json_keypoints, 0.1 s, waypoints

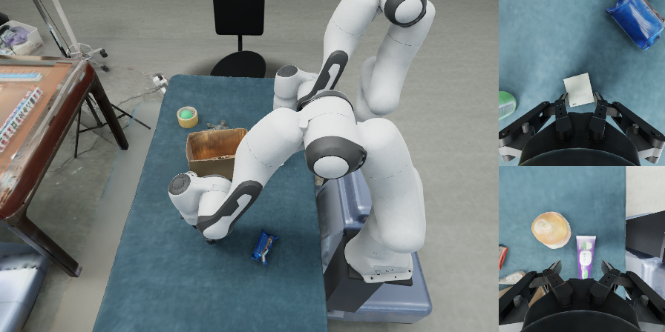R 318 -218 68, -3 1 -100, -99 10 3, 85. L 541 239 25, -17 -5 -98, -46 89 4, 52. Camera 344 744 1101, 7 -60 -79, -99 -12 0
{"right": {"points": [321.3, -219.0, 187.9, 370.0, -222.8, 66.4, 265.7, -212.5, 69.5]}, "left": {"points": [561.9, 244.6, 142.9, 524.8, 270.5, 26.1, 558.0, 207.1, 23.5]}}

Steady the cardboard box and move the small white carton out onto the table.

{"right": {"points": [306.7, -221.6, 194.7, 357.6, -227.5, 74.2, 253.5, -214.2, 75.3]}, "left": {"points": [558.2, 245.0, 141.1, 531.6, 249.1, 23.1, 547.6, 220.8, 23.0]}}
